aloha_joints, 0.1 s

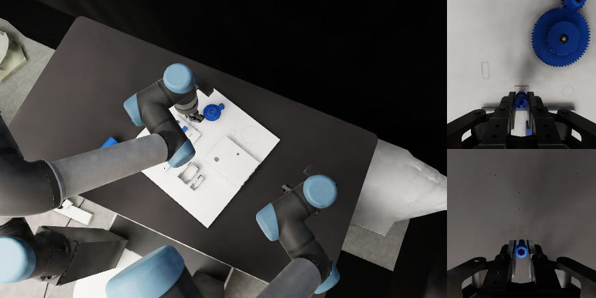R joints -215 -79 125 -136 -90 -18, 445 -400 63, 0 0 -100, -29 -96 0, 11. L joints -214 -60 100 -130 -90 -17, 583 21 47, 0 0 -100, -30 -95 0, 12. Camera 269 -231 1130, 22 9 -97, 39 -92 0
[-3.733, -1.054, 1.750, -2.269, -1.569, -0.289, 0.14, -3.756, -1.380, 2.190, -2.374, -1.568, -0.319, 0.13]

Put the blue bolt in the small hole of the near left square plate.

[-3.733, -1.052, 1.751, -2.271, -1.569, -0.289, 0.00, -3.757, -1.386, 2.188, -2.370, -1.568, -0.320, 0.00]
